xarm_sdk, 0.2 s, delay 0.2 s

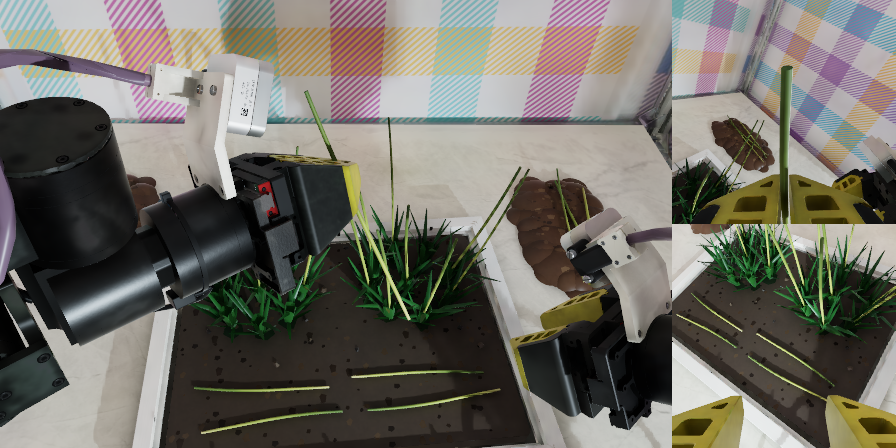R 195 -166 208, 56 56 -62, 62 -77 -14, 38. L 248 -9 334, 58 -81 -7, -72 -56 42, 4. Camera -30 -1 585, 68 -1 -73, -1 -100 0
right.set_servo_cartesian([195.2, -165.6, 208.2, -167.2, -50.8, 28.7])
right.set_gripper_position(350)
left.set_servo_cartesian([248.1, -9.3, 333.7, 99.7, -64.7, 27.1])
left.set_gripper_position(33)

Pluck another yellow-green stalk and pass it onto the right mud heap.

right.set_servo_cartesian([132.8, -108.3, 247.0, -164.8, -65.5, 29.6])
right.set_gripper_position(361)
left.set_servo_cartesian([216.4, -48.5, 278.1, 112.7, -51.9, 7.8])
left.set_gripper_position(0)
